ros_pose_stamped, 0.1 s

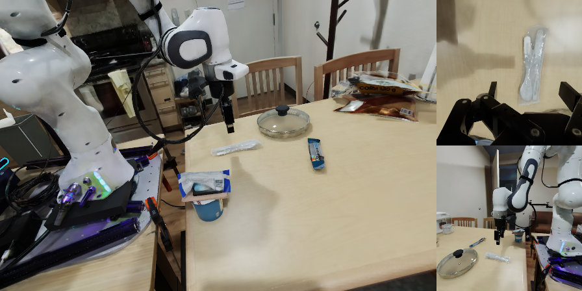R 403 68 117, 1 -1 -100, 6 100 -1, 88. Camera 316 -581 475, 5 84 -54, 97 -17 -17
pose: {position: {x: 0.4025, y: 0.0685, z: 0.1173}, orientation: {x: 0.029, y: 1.000, z: -0.006, w: 0.007}}
gripper: {position: 0.0881}

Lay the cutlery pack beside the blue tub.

pose: {position: {x: 0.4210, y: 0.0934, z: 0.0835}, orientation: {x: 0.031, y: 1.000, z: 0.002, w: 0.000}}
gripper: {position: 0.0884}
